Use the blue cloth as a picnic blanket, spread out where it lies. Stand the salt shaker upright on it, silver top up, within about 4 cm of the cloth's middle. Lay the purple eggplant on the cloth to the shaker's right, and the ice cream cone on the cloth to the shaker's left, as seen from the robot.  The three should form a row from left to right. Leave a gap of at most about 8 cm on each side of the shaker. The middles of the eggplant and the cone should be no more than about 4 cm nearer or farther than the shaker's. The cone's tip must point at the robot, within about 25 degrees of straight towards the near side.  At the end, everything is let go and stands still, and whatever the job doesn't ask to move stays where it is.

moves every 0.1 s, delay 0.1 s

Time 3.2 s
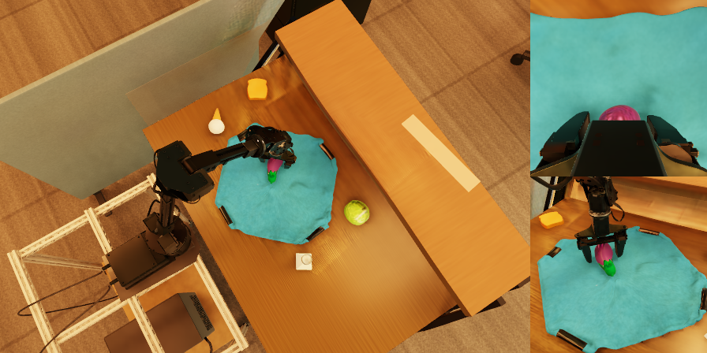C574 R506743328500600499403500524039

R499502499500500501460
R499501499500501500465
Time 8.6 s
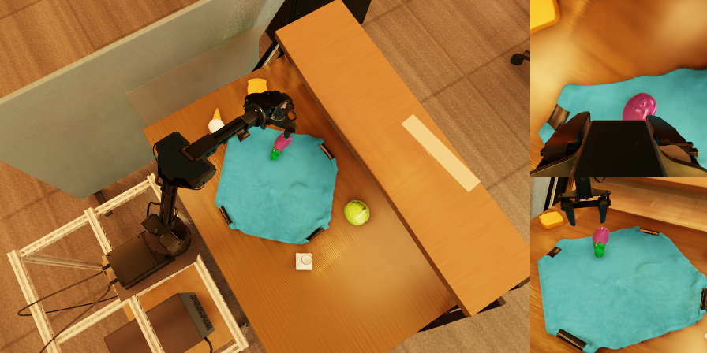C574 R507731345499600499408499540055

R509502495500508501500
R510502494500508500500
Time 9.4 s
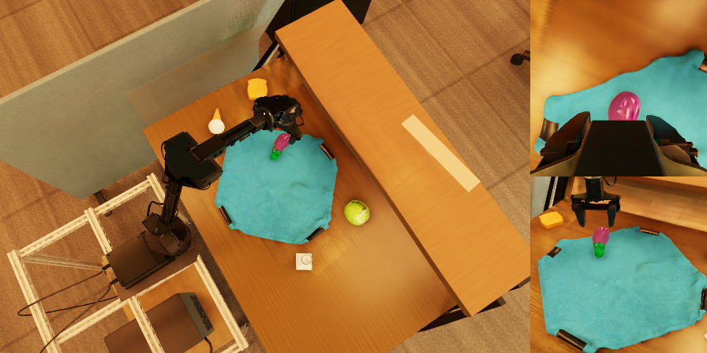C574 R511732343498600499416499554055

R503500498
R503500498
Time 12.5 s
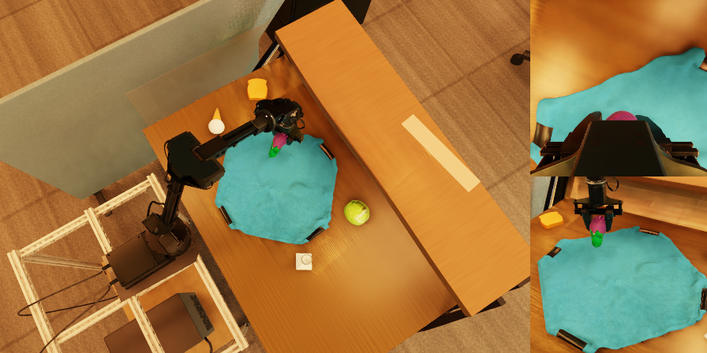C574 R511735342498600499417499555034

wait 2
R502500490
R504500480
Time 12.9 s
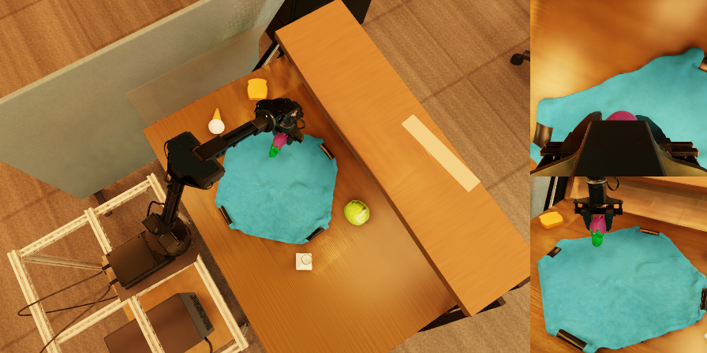C574 R512734342498600499417499556034

R508500469
R509501462
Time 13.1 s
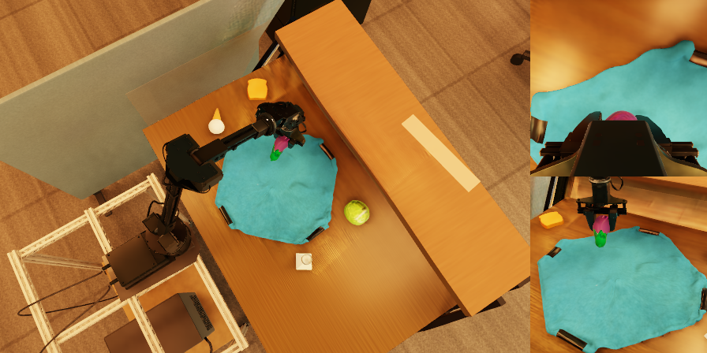C574 R513733336498600498417499555034

R509501463
R509501464
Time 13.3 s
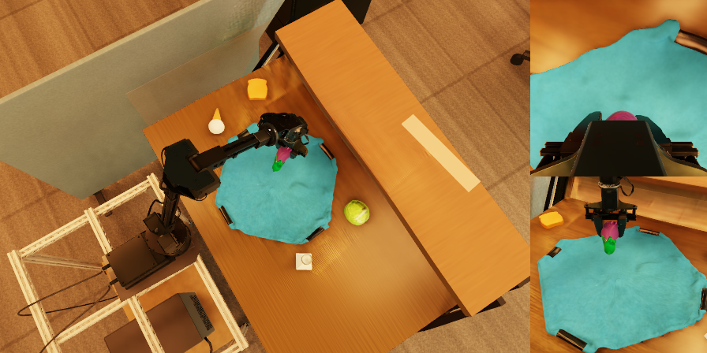C574 R515733329497600498417499555034

R509501463
R509501464
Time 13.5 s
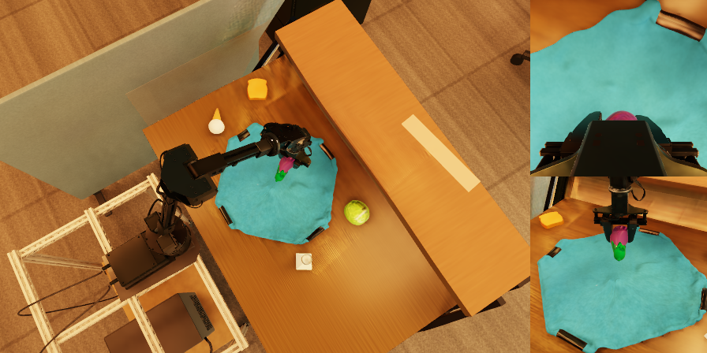C574 R516733322497600498416499555034

R509502464
R509503462
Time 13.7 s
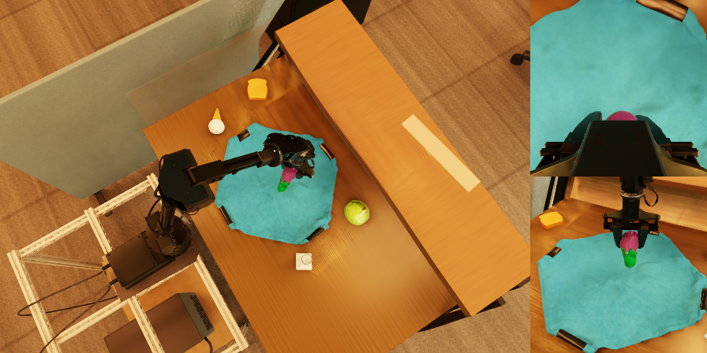C574 R518733314498600499416499555034

R505503474
R505506477
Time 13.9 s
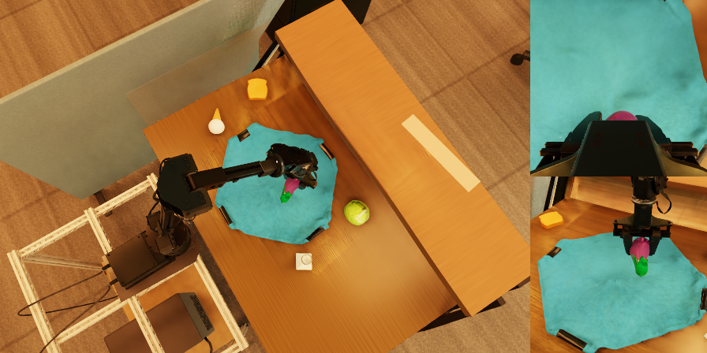C574 R519733310497600499418499557034

R504509478
R502508484
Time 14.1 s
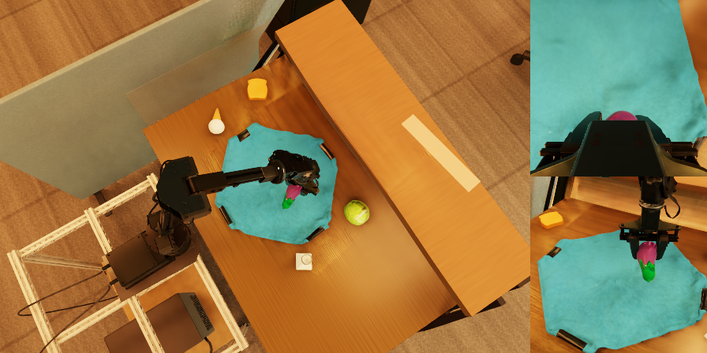C574 R520735306498600499417499556034

R502511486
R502514490
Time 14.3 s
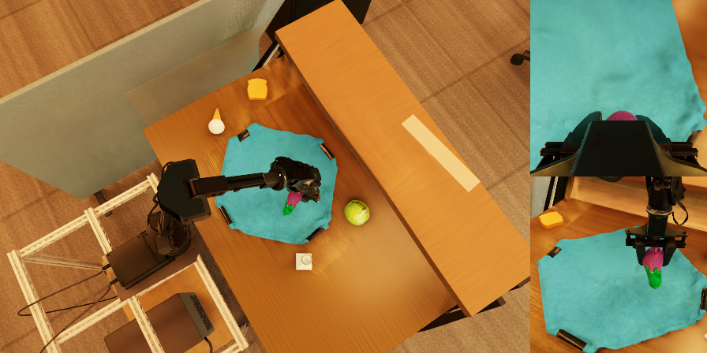C574 R521735304499600499417500556034

R500513491
R499513494
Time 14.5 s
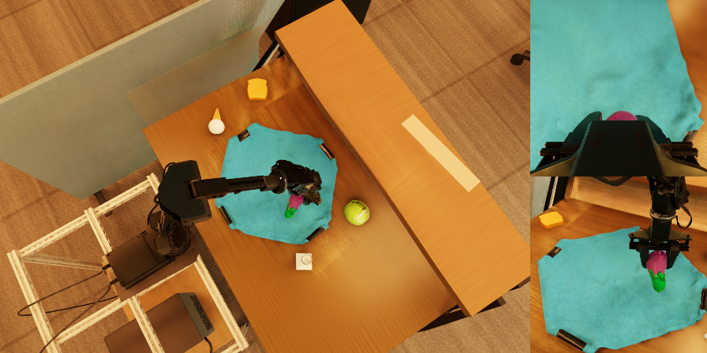C574 R522737302500600499417500556034

R499513497
R499513499
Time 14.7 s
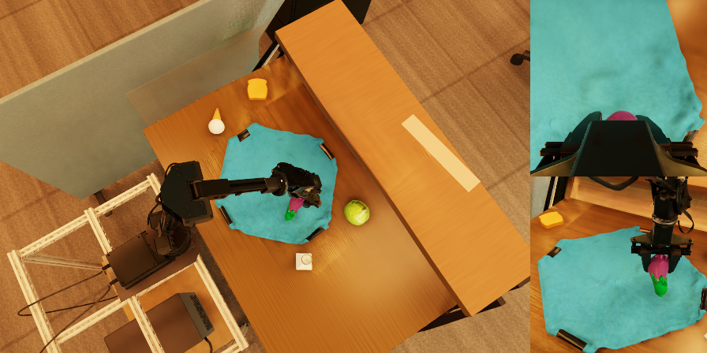C574 R522738302500600499417500556034

R498511499
R498511499
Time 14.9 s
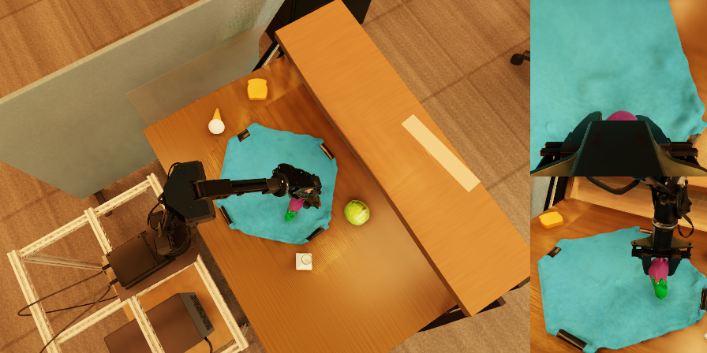C574 R522740302500600499417500556034

R498511499
R498511499
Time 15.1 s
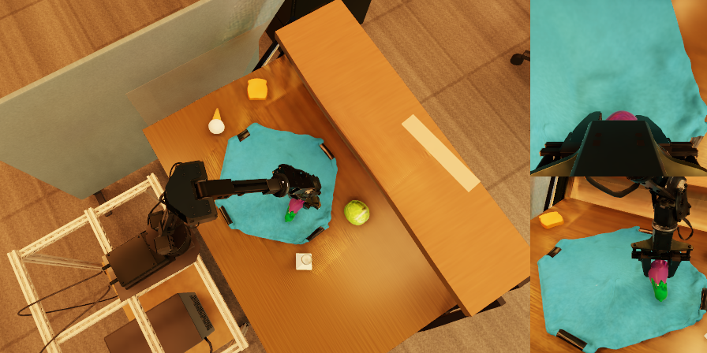C574 R522741302500600499417500557034

R498508500500499500523
R498506500500499501523
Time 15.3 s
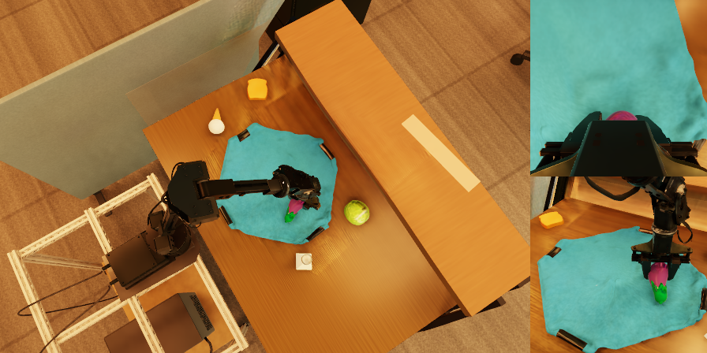C574 R522742301500600499418500557036

R499504500500499501519
R499504500
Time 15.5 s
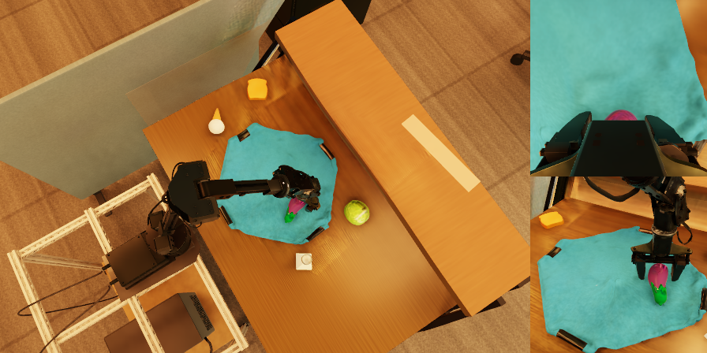C574 R522742301499600499417500556055

R499504500
R498504500
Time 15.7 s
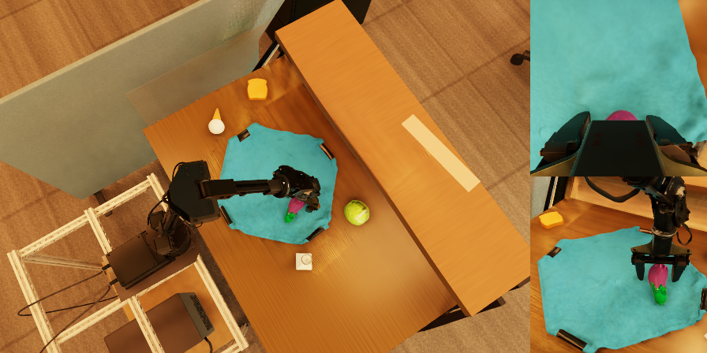C574 R522743301499600499417500556055

R499502500
hold
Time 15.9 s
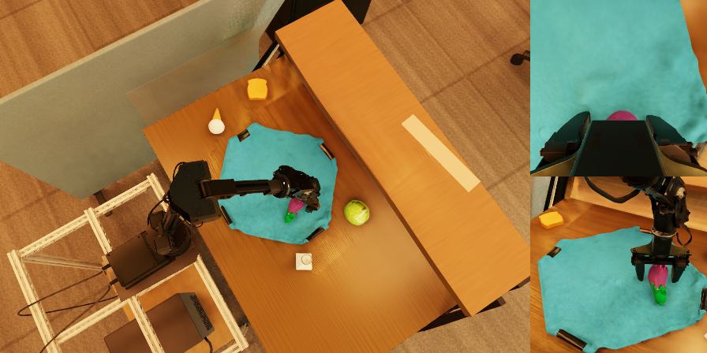C574 R521743301499600499417499556055

hold
R500489500
R499478500
R499462496500497500500
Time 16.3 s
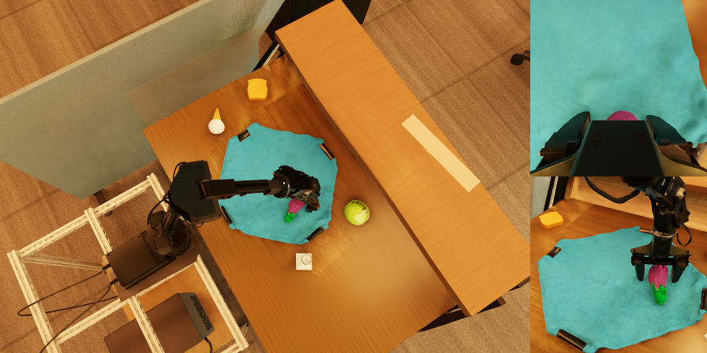C574 R520740301496600498416498555055

R501447491500494499500
R505454480501493498500
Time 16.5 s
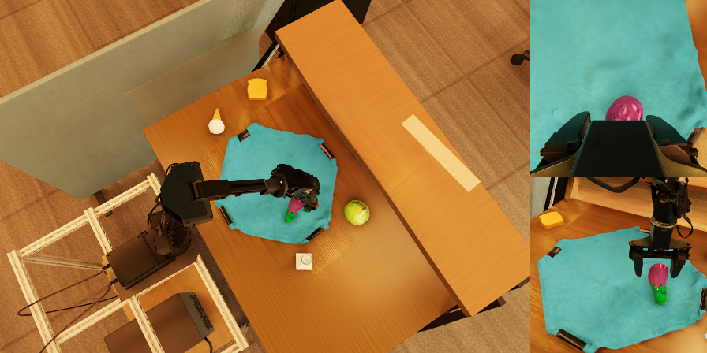C574 R520732300495600498414497551055

R506469471501493497500
R504478466500495499500
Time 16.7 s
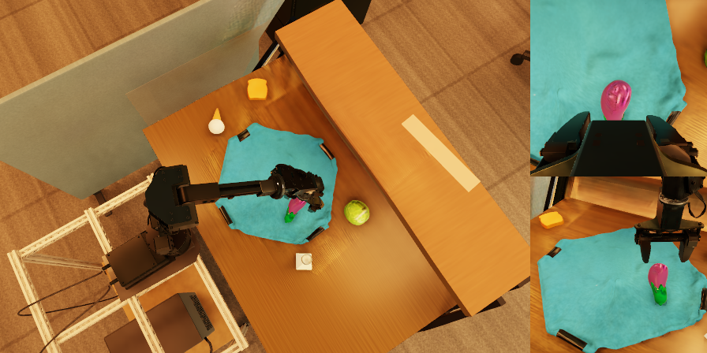C574 R521726295498600499410498545055

R503486462500494500500
R504489461500493499500
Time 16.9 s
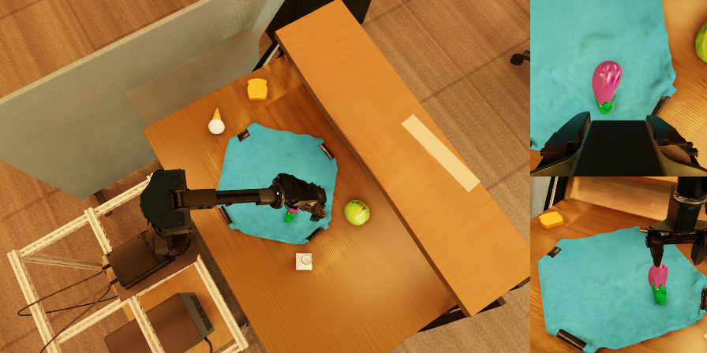C574 R522724289498600499408498538055

R502493468500496500500
R502495470500495500500
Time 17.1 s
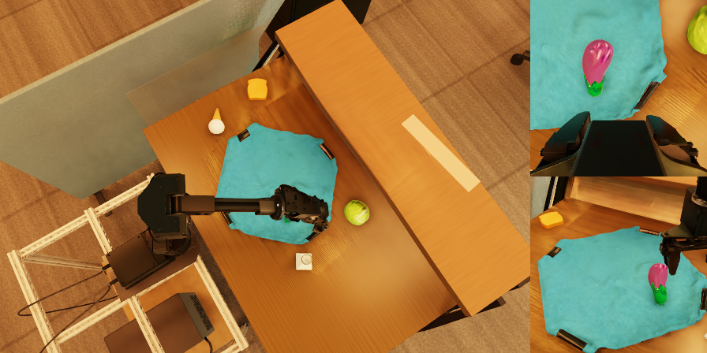C574 R522723282498600499406498534055

R502495471500492500500
R501495479500495500500
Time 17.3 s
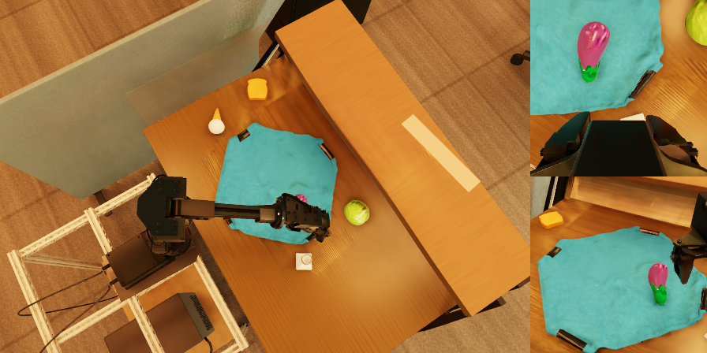C574 R523723276498600499404499526055

R500497481500495500500
R501497483500493500500
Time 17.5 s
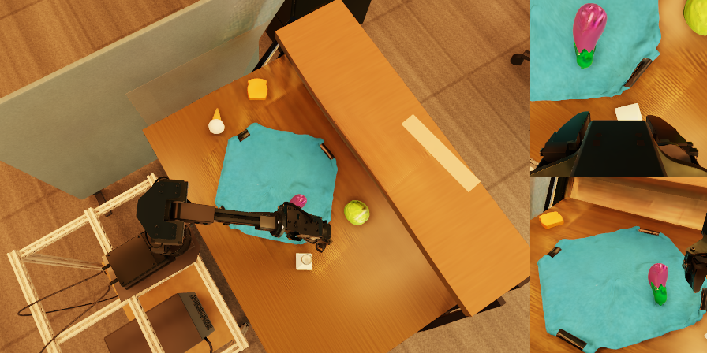C574 R523722273499600499402499521055

R501497484500495500500
R501498487500495501500
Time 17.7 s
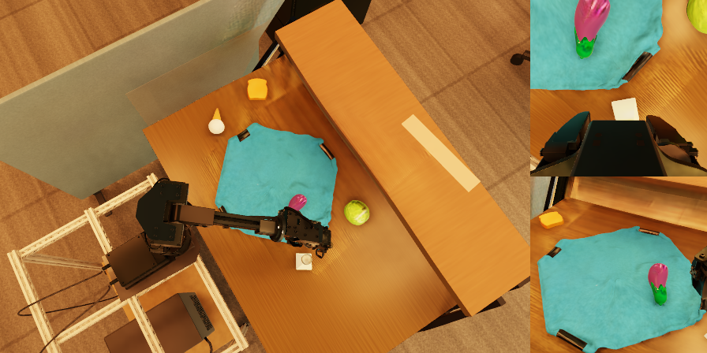C574 R523722271500600499402500518055

R500499490500494501500
R501499491500494500500
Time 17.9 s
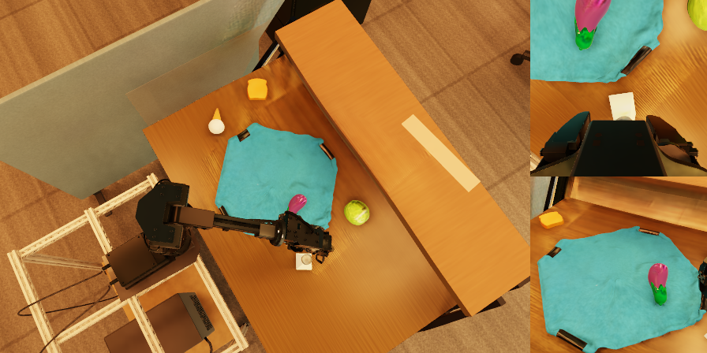C574 R523722269500600499401500511055

R500500492500496500500
R500502493500495501500
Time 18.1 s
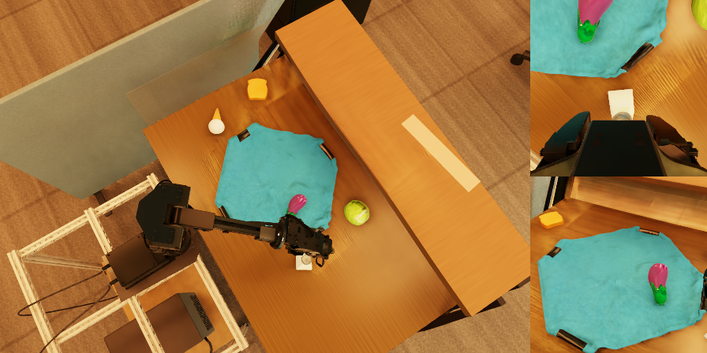C574 R523722268499600499400499509055

R501503494500493500500
R501504494500492500500
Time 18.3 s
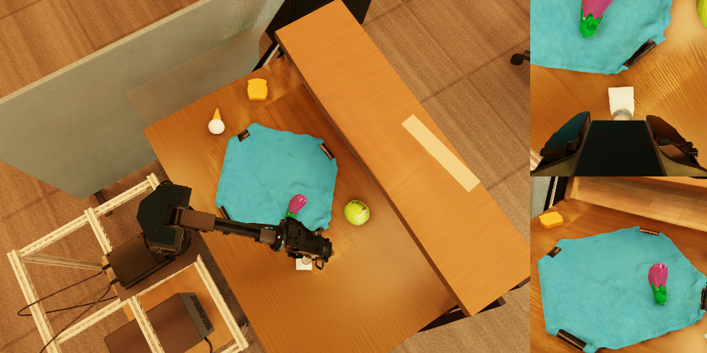C574 R523723267499600499400499502055

R501502496500496500500
R501500498
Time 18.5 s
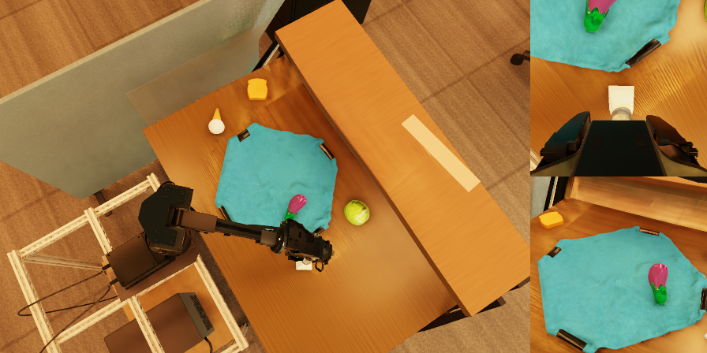C574 R523723266498600499400498499055

hold
hold
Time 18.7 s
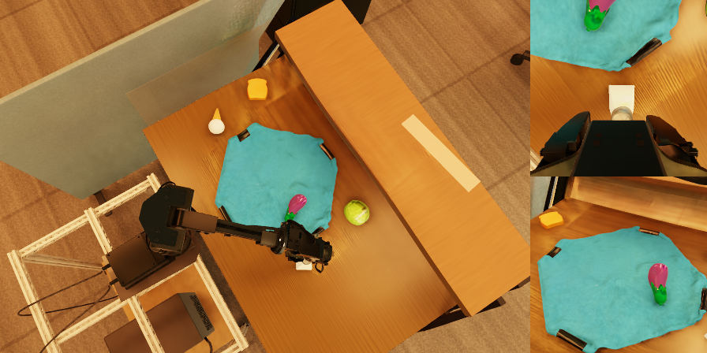C574 R523724266499600499400499499055

R502507497
R504514495
R503520496
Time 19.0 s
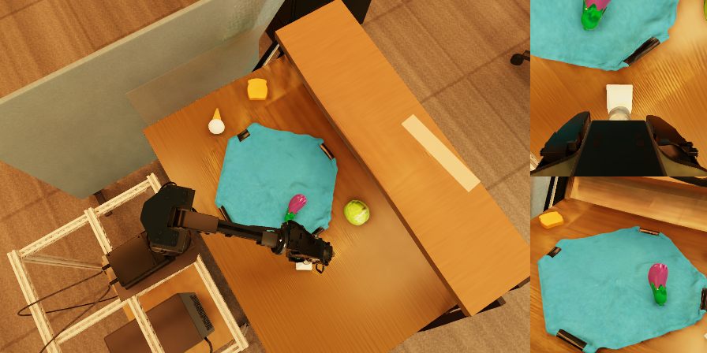C574 R524725265500600499400500499055

R501521498
R498518500
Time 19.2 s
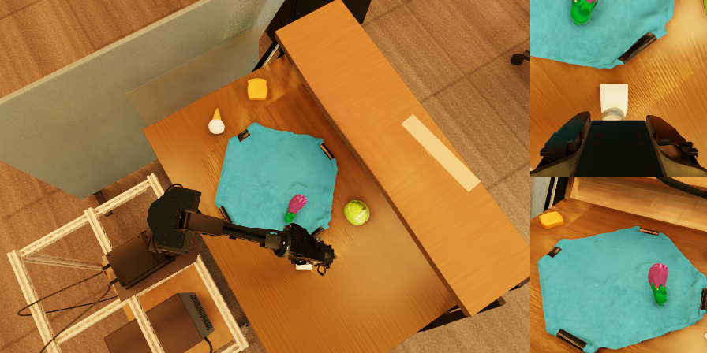C574 R525730265501600499400501500055

R497514500
R498507500500500501460
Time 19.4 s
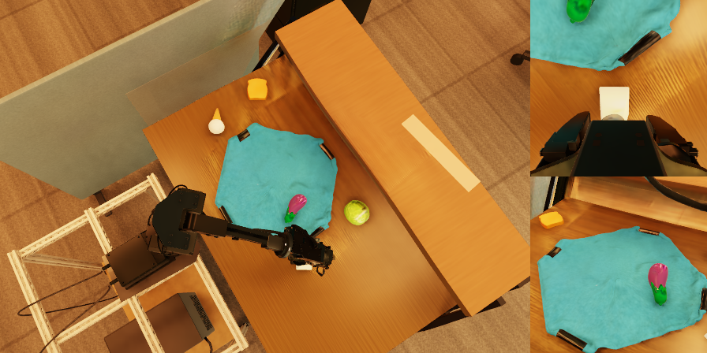C574 R525732265500600499400500500055

R499503500500500501460
R499501500500500500460
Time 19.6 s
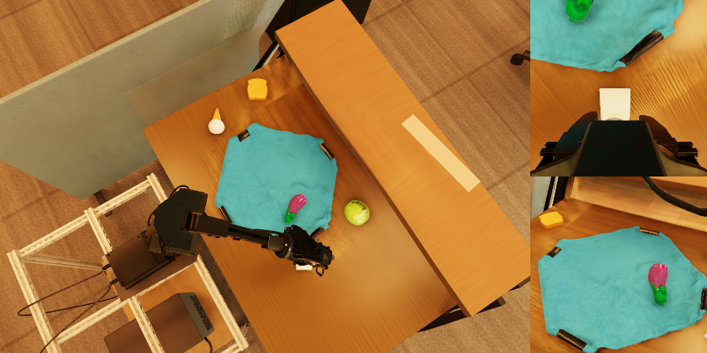C574 R525732265500600499400500500023

R499501500500500500477
R500501500500500500477
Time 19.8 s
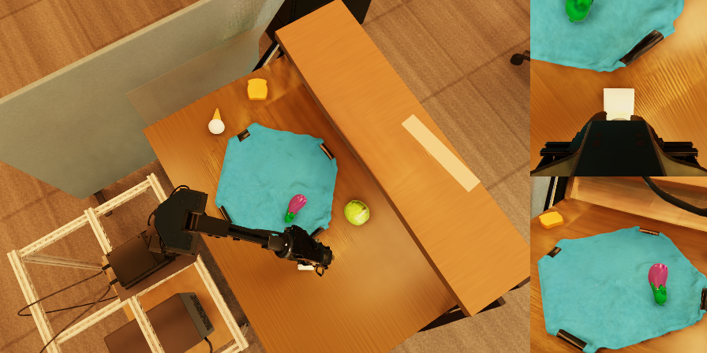C574 R525732265500600499400500500023

R499501500500500500477
R499492500
R499483500
R499469500
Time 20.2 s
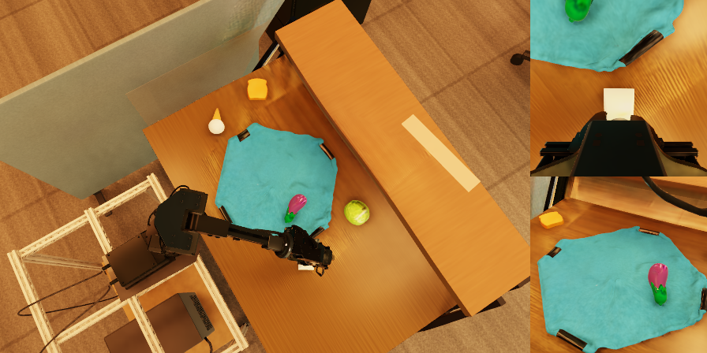C574 R524731265497600500400497500023

R500458500
R504460500
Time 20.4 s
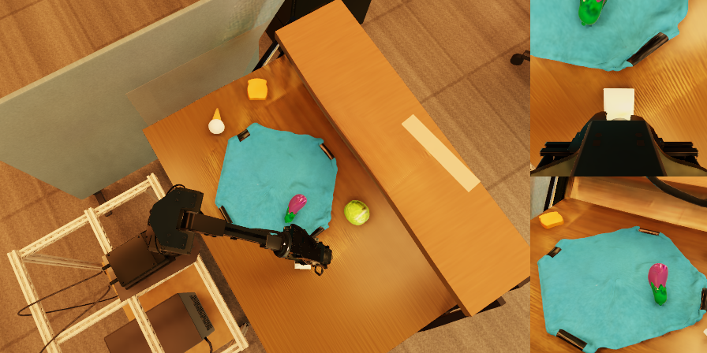C574 R524725265497600500400497500023

R503469500
R501483500
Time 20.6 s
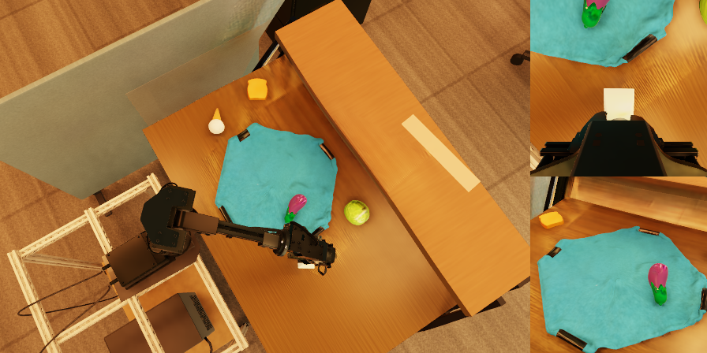C574 R524719265498600500400498500023

R501491500
R500496500
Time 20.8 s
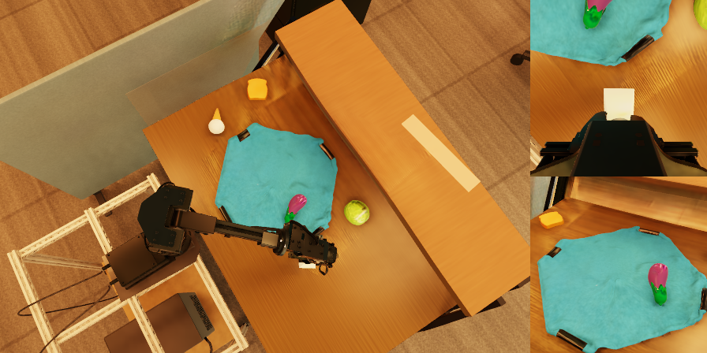C574 R524718265499600500400499500023

R500496499
R500496500
R500496500
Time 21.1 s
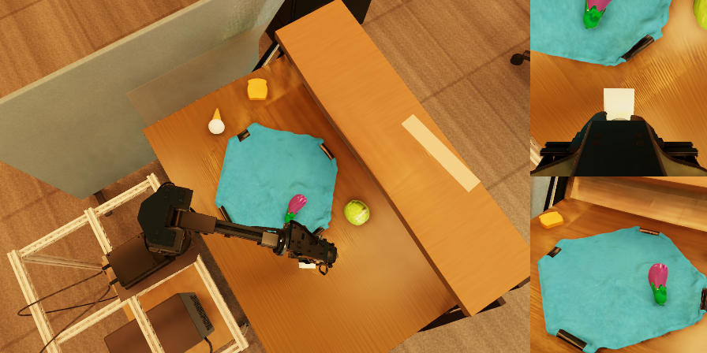C574 R524718265498600500400498500023

R500497500
R500498500
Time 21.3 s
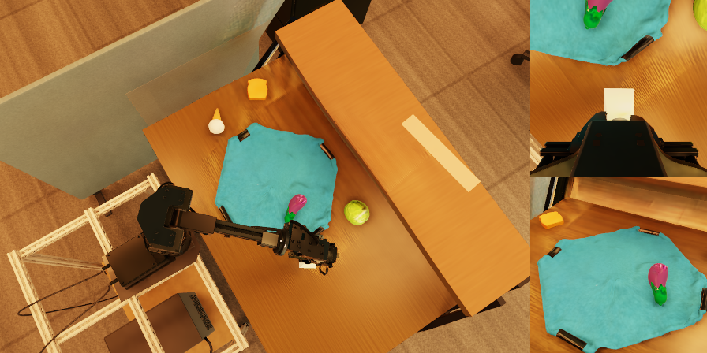C574 R524718265499600500400499500023

hold
hold
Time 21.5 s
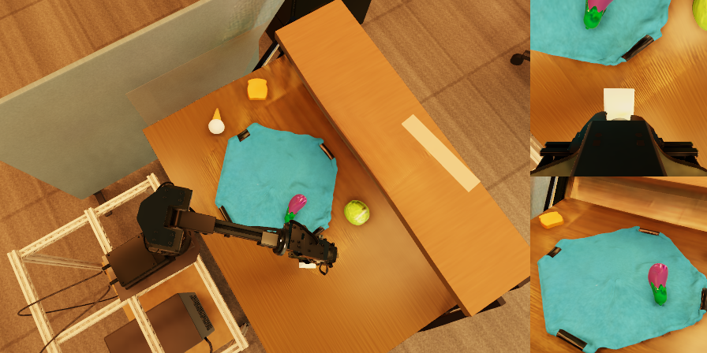C574 R524717265499600499400499500023

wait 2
R496500511
R492500523
R489500532
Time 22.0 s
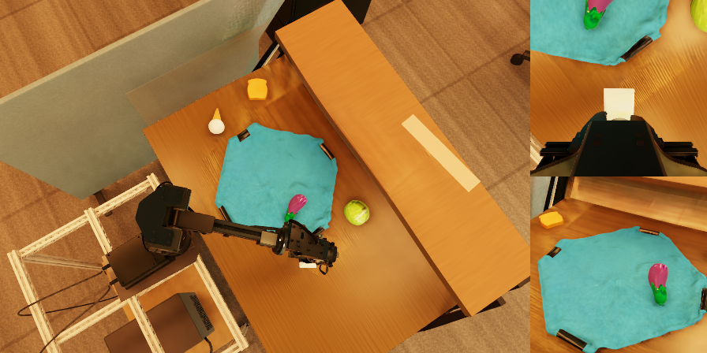C574 R524716267500600499400500500023

R488501540
R488501541
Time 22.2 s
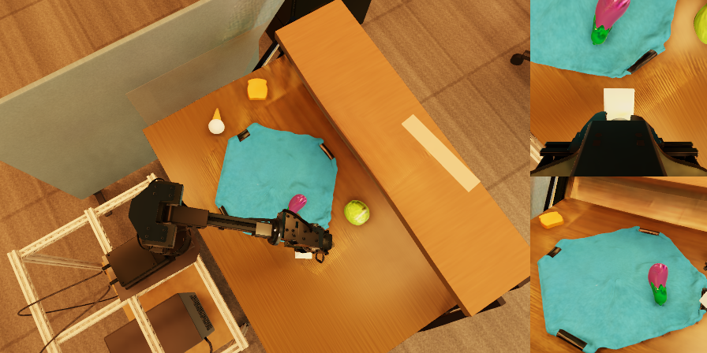C574 R520716276498600499400498501023

R493501528
R492502528
